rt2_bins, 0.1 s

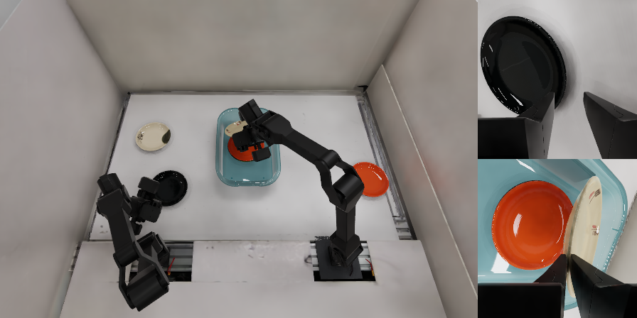R 408 -8 147, 50 20 -84, 79 31 54, 3. L 169 350 65, 36 -15 -92, -85 37 -39, 27. Camera -143 38 948, 49 0 -87, -1 -100 0

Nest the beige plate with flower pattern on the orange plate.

0 128 128 129 128 128 128 255 128 128 128 128 128 128 176
